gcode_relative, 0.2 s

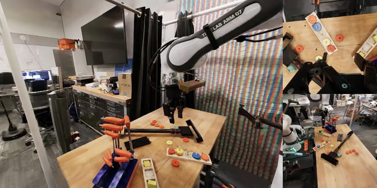R 368 1 229, -14 -5 -99, 8 99 -6, 57. Camera 140 457 474, 68 -69 -24, -71 -70 -2

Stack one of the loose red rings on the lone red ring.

G91 G1 X23.3 Y-16.2 Z-11.1 A0.2 B-0.5 C-1.8 S51.6
